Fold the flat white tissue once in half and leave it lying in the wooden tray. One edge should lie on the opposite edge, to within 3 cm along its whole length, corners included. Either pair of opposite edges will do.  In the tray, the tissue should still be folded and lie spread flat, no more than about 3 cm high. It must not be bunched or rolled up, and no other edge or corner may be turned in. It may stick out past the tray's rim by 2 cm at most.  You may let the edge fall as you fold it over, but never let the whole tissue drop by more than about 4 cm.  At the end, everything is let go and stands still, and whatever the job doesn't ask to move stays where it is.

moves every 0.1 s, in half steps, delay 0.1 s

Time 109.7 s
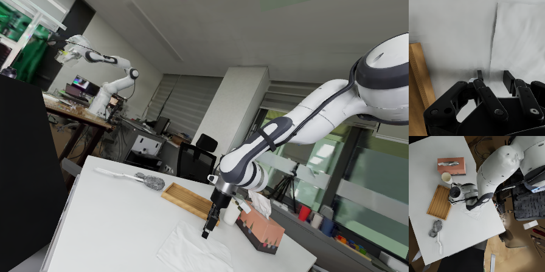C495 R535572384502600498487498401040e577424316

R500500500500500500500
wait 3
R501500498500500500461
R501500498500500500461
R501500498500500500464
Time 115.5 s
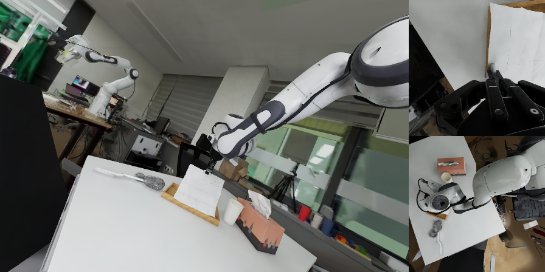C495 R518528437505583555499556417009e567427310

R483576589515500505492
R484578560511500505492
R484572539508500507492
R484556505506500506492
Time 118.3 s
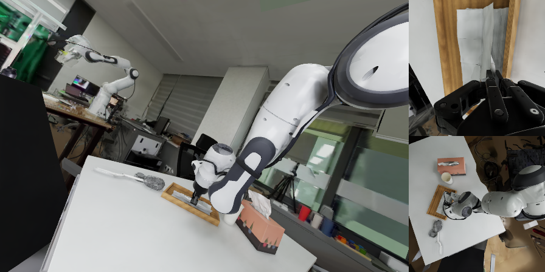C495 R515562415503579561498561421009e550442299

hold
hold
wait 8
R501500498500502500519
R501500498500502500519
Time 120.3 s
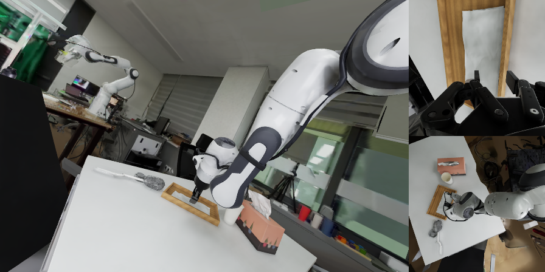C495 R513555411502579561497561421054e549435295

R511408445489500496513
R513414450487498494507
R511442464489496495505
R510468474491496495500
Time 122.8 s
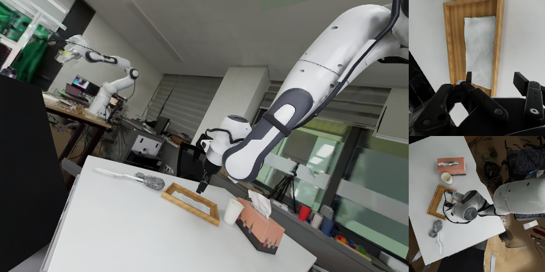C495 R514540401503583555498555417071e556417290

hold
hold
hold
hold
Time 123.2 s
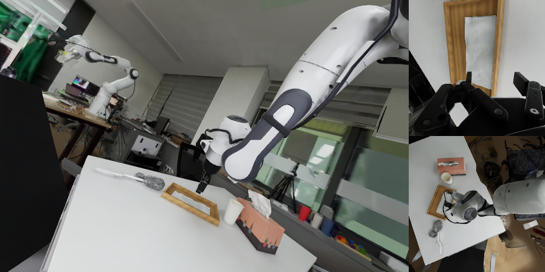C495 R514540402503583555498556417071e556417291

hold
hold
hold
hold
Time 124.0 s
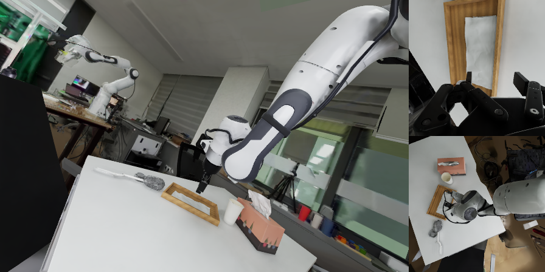C495 R514540402503583555498556417071e556417291

hold
hold
hold
hold
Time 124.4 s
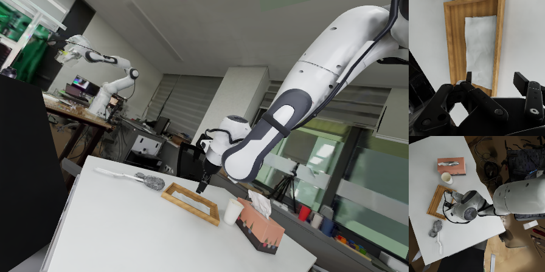C495 R514540402503583555498556417071e556417291

done
